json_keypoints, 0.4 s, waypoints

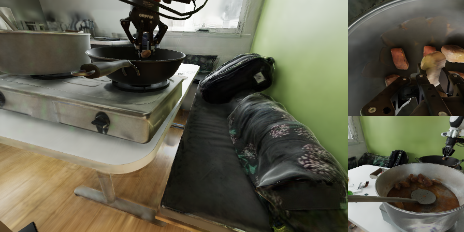R 596 -111 232, 9 19 -98, -88 48 1, 24. Camera 259 -478 287, 71 50 -50, 60 -80 5
{"arm": {"points": [585.7, -132.9, 349.0, 615.7, -121.2, 231.3, 577.2, -100.1, 231.8]}}

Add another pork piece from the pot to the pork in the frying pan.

{"arm": {"points": [593.5, -154.8, 309.7, 615.7, -140.2, 192.3, 598.1, -130.6, 191.8]}}
